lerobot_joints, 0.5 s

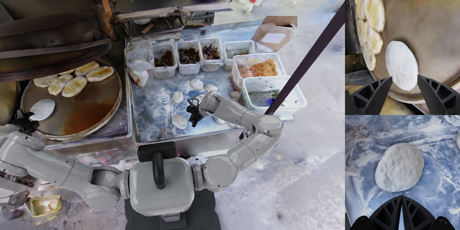R joints 2 -26 -25 -101 53 35 33, 421 -193 50, 17 39 -91, 92 -39 0, 0. L joints -68 -47 139 -79 -44 -40 8, 428 643 252, 75 4 -66, -66 -3 -75, 49. Camera -176 -39 1180, 50 -3 -87, -11 -99 -3
{"right_j1.pos": 1.7, "right_j2.pos": -26.3, "right_j3.pos": -24.9, "right_j4.pos": -101.4, "right_j5.pos": 53.0, "right_j6.pos": 35.2, "right_j7.pos": 33.0, "right_grip.pos": 0, "left_j1.pos": -68.3, "left_j2.pos": -47.4, "left_j3.pos": 138.7, "left_j4.pos": -79.4, "left_j5.pos": -43.8, "left_j6.pos": -40.2, "left_j7.pos": 8.0, "left_grip.pos": 55}

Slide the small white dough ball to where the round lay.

{"right_j1.pos": -0.6, "right_j2.pos": -26.9, "right_j3.pos": -25.4, "right_j4.pos": -100.6, "right_j5.pos": 53.5, "right_j6.pos": 33.7, "right_j7.pos": 30.6, "right_grip.pos": 46, "left_j1.pos": -68.5, "left_j2.pos": -47.3, "left_j3.pos": 138.6, "left_j4.pos": -79.6, "left_j5.pos": -43.6, "left_j6.pos": -40.0, "left_j7.pos": 7.9, "left_grip.pos": 55}
